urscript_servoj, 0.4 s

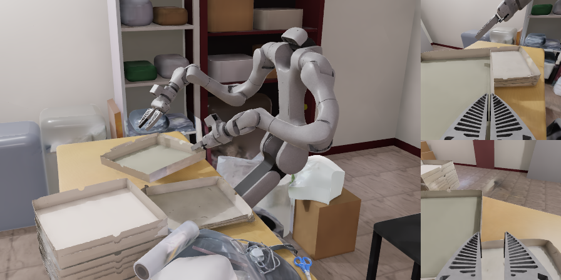R joints -78 -32 17 -114 -6 -66 60, 608 -344 244, 70 34 -63, 43 -90 -1, 49. L joints 68 51 44 -136 -45 45 -2, 430 -97 196, 40 -73 -55, -89 -45 -5, 4. Camera 1007 1685 919, -33 -88 -34, -94 35 0
servoj([-1.3609, -0.5612, 0.2931, -1.9860, -0.1120, -1.1527, 1.0528]) # right
rq_move(150) # right
servoj([1.1875, 0.8937, 0.7670, -2.3698, -0.7799, 0.7907, -0.0386]) # left
rq_move(248) # left

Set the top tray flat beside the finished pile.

servoj([-1.2276, -0.5837, 0.1703, -1.8721, -0.0393, -1.1681, 0.9855]) # right
rq_move(148) # right
servoj([1.1846, 0.8938, 0.7626, -2.3697, -0.7846, 0.7935, -0.0391]) # left
rq_move(255) # left
